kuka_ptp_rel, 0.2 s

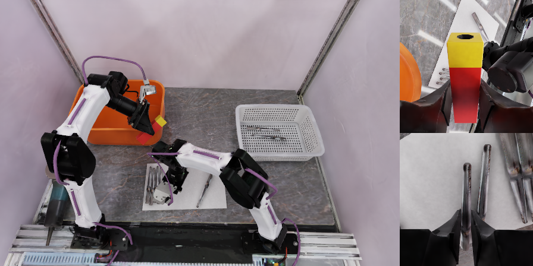R joints 56 121 92 -61 -14 -102, 215 43 33, -21 14 -97, 36 93 6, 13. L joints -7 115 113 -84 53 40, 346 138 216, -8 -80 -60, -73 -37 58, 32. Camera -119 -44 913, 55 0 -84, 2 -100 1

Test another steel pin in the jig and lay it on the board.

R: PTP_REL {A1 0.08, A2 -0.17, A3 -0.30, A4 0.32, A5 0.22, A6 0.20}
R: GRIP(0.0)
L: GRIP(0.0)
